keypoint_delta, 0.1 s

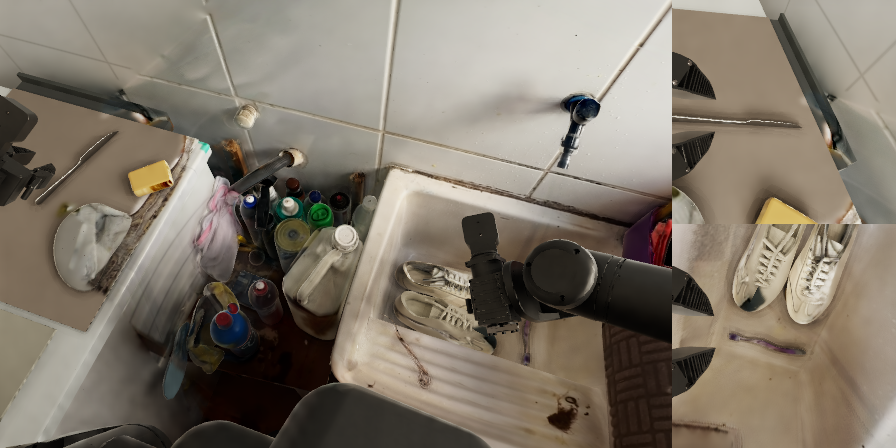R 296 750 210, 40 91 13, 91 -41 5, 26. L -520 613 428, -14 74 65, 76 50 -41, 28. Camera 751, 0 89 45, 100 0 0

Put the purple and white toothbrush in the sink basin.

R497492498496501500504497502 L500500500503502498496498502
